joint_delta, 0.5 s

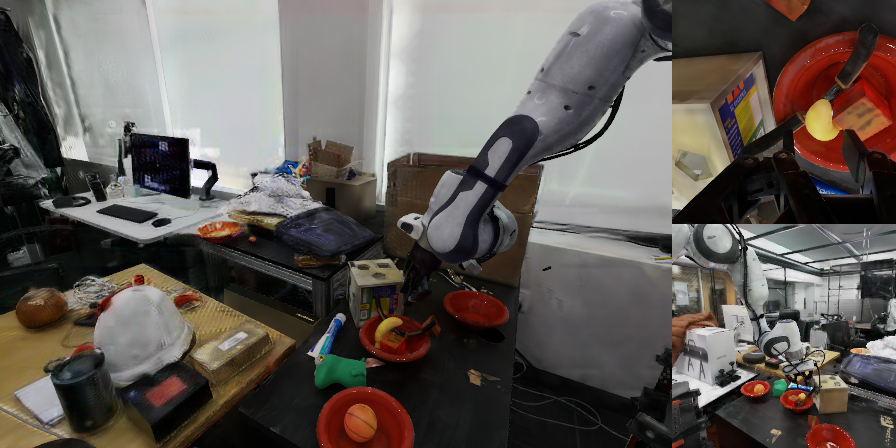R joints -4 48 3 -112 7 178 -63, 659 -13 148, 29 2 -96, -75 62 -22, 41. Camera 244 584 604, 71 -61 -35, -65 -76 1

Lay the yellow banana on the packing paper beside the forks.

R509489501494480484478501
